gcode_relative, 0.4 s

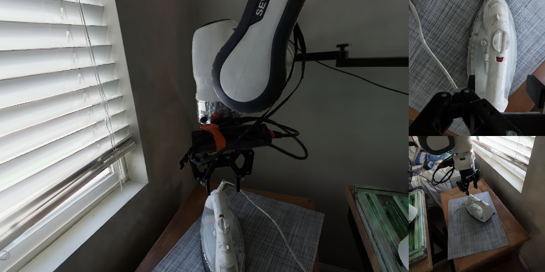R 389 -65 196, -1 0 -100, 91 41 -1, 63. Camera 270 359 509, 32 -87 -37, -95 -32 -6

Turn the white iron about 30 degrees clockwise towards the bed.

G91 G1 X0.4 Y0.3 Z-6.8 A0.1 B-0.2 C-0.3 S63.0
